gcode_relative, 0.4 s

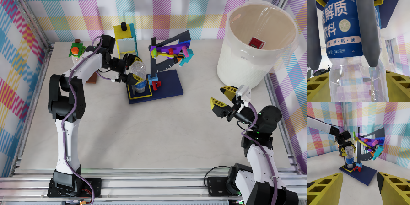R 268 -231 244, 69 72 4, 73 -69 0, 54. L 450 52 143, -2 -89 -46, 99 -8 11, 62. Camera -166 -6 948, 50 1 -87, -1 -100 -1

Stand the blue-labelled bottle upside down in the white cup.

T1 G91 G1 X0.0 Y0.0 Z0.0 A0.0 B0.0 C0.0 S54.0
T2 G91 G1 X-0.4 Y0.0 Z0.3 A0.0 B0.0 C0.0 S56.3
